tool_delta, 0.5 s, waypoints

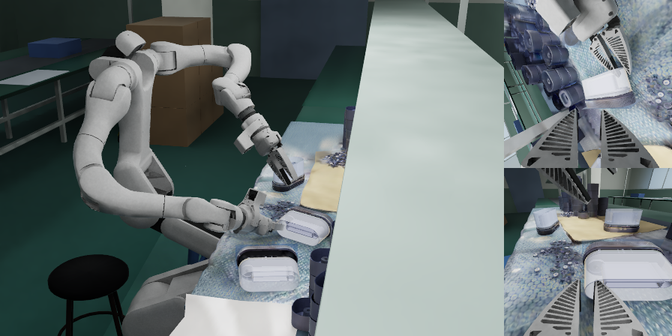R 84 799 1641, 52 45 72, 81 0 -58, 23. L 124 649 1681, 55 71 -44, -34 67 66, 40. Camera 833, 0 34 94, 100 0 0

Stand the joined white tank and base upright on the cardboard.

R499500507500499500502 L500500500501499499499
